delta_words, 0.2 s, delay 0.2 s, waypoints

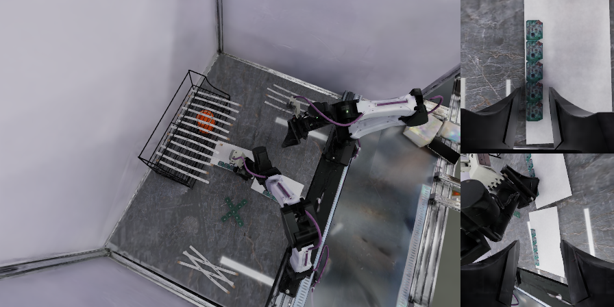R 237 963 364, -79 60 -11, 44 69 58, 55. L 45 1117 282, -70 66 27, 37 1 93, 37. Camera 1142, 1 95 31, 100 -1 0

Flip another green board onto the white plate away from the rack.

R right 0 tipaway 0 open 1 L up 18 near 1 ccw 1 open 1
